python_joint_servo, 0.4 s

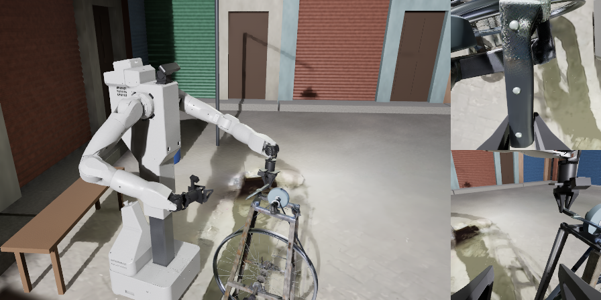R joints -1 -63 26 93 -59 20 55, 506 -283 1039, 34 94 -1, 94 -34 0, 58. L joints 67 11 -72 -45 -16 19 80, 752 -2 983, -3 -12 -99, -98 21 0, 20. Torso joints -186. Base. Camera 1214 -1713 1840, -37 86 -34, 92 39 0
right.servo_j([-0.021, -1.106, 0.455, 1.626, -1.035, 0.355, 0.952])
right.gripper.move(0.058)
left.servo_j([1.166, 0.187, -1.250, -0.784, -0.278, 0.330, 1.400])
left.gripper.move(0.020)
torso.move(-0.186)
base.move(0.000, 0.000, 0.000)

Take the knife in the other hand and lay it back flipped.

right.gripper.move(0.060)
left.servo_j([1.177, 0.142, -1.267, -0.709, -0.291, 0.303, 1.387])
left.gripper.move(0.000)
base.move(0.000, 0.000, -0.001)
